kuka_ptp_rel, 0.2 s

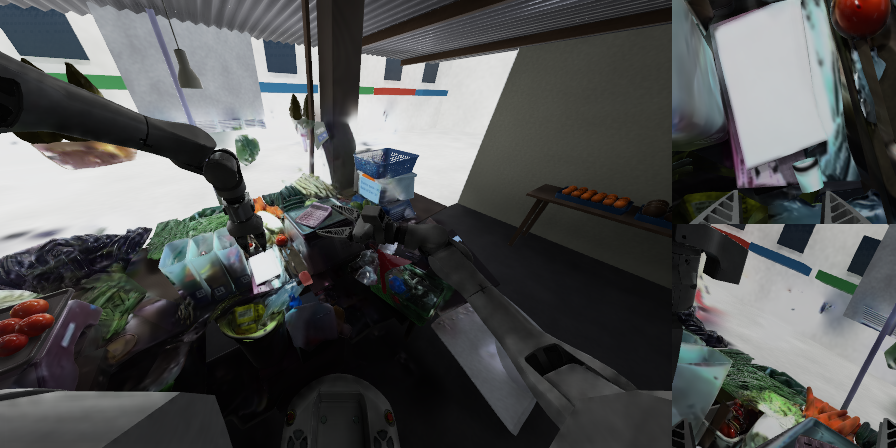R joints -59 -28 -17 -103 9 -1 44, 462 55 371, 46 88 -9, 82 -39 41, 104. L joints -59 47 151 -94 -167 32 43, 430 319 258, 21 5 -98, 27 -96 0, 45. Base. Camera -99 25 722, 83 0 -55, 0 -100 0

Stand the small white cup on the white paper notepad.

R: GRIP(105.1)
L: PTP_REL {A1 2.11, A2 0.18, A3 -1.83, A4 -0.26, A5 -0.60, A6 -2.31, A7 1.43}
L: GRIP(45.0)
